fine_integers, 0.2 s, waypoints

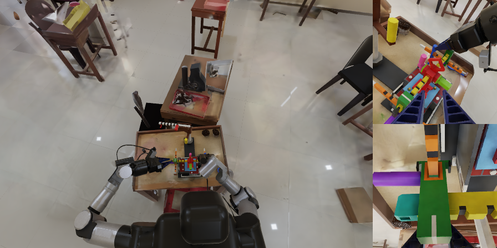R 469 -110 153, 47 -3 -88, 5 100 -1, 25. L 400 130 283, 35 -86 -38, -80 -48 36, 22. Camera 51 19 1338, 50 -1 -87, -4 -100 -2
46851,-10979,15291,645,26548,-269,2519,39962,13013,28273,19433,-8129,9911,2248

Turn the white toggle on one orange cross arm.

45735,-11077,17792,710,26505,-191,2123,39948,13035,28272,19444,-8113,9892,2256
